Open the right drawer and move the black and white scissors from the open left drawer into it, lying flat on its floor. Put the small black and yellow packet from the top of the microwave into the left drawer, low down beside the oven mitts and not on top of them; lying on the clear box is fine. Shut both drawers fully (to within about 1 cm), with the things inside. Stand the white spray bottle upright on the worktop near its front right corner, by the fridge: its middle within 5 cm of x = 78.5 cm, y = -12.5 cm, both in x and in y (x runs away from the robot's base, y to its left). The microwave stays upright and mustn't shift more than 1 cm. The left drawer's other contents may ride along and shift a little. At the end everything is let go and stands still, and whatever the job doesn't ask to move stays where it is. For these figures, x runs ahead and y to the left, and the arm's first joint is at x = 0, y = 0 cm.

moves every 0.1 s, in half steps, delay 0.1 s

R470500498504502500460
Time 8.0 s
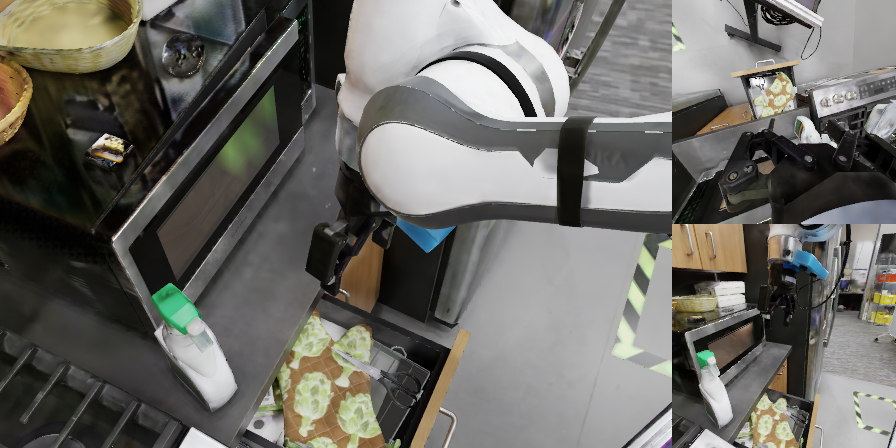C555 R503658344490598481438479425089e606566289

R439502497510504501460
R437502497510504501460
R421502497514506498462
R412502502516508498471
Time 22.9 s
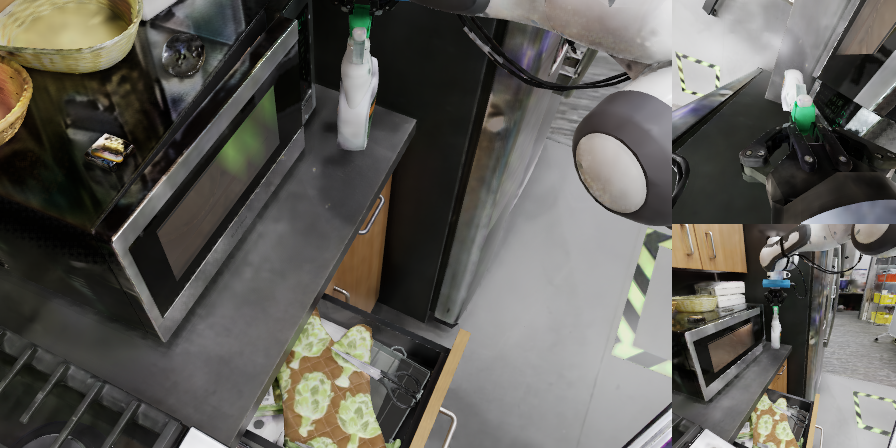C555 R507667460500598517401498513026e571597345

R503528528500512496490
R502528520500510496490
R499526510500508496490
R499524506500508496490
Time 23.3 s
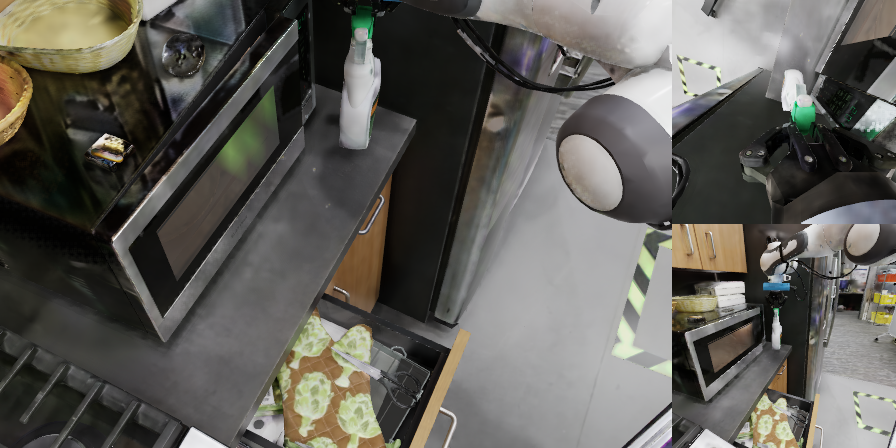C555 R509671464501599517401499515026e569601349

R498524504500506496490
R499526506502506496490
R497526506502506498490
R497528506502506498490
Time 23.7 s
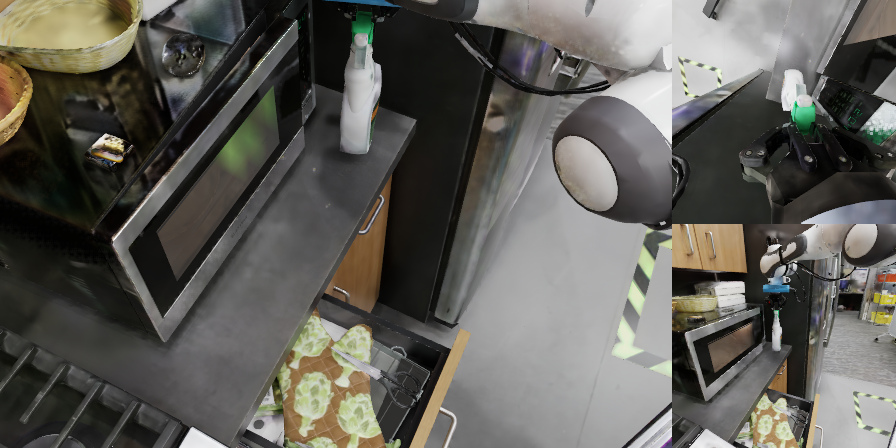C555 R509674464502599516401499516026e569602349

R498522504502506498490
R500518504502506498490
R500512502502506496490
R502510502502506496490
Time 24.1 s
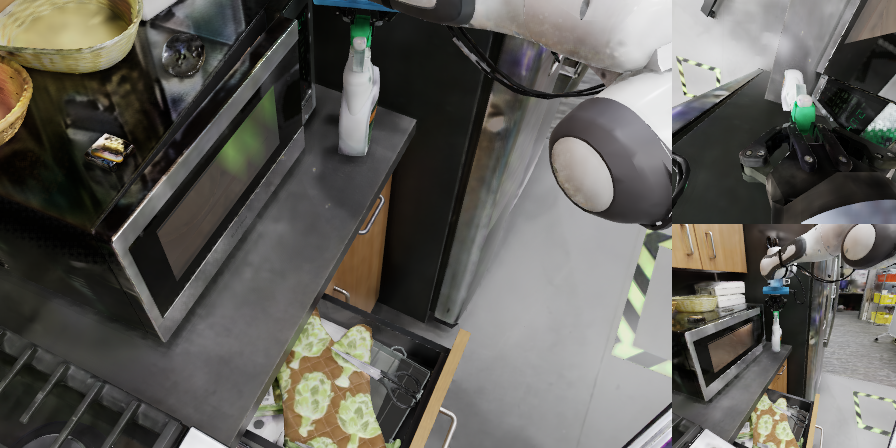C555 R508676464502599516401499516026e569603350

R502508502502506496490
R502508502502506496490
R500508502502506496490
R500508500
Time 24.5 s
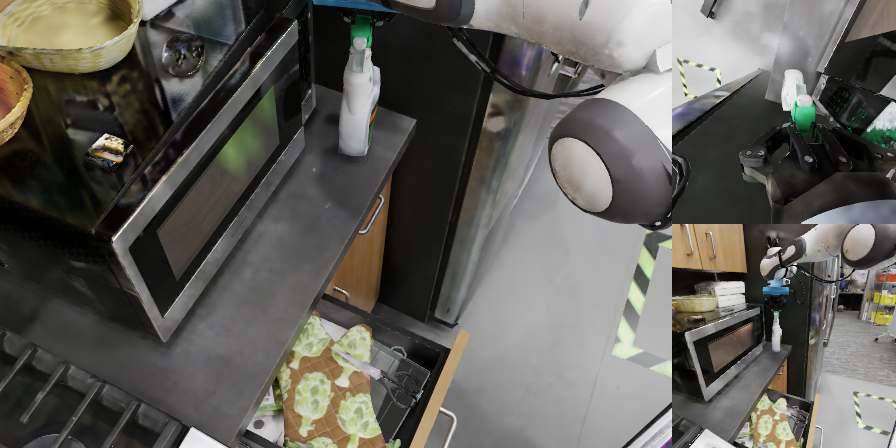C555 R508676464502599516402499517026e569603350

R500508500
R502506502
R504506502
R504506504
